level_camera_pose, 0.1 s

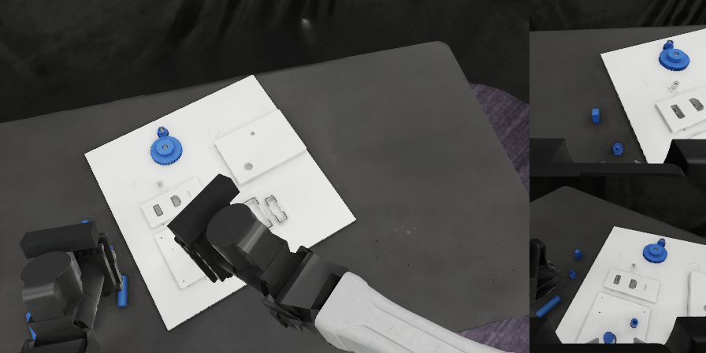R -84 662 194, -64 56 52, 64 2 77, 37. L -269 734 184, -14 57 81, 98 0 17, 32. Camera 780, 1 91 42, 100 -1 0
R479665298436556552564502577037 L433684296486557581598500517032

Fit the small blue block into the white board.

R499661301449558564579502561038 L432683297485556581598500518032
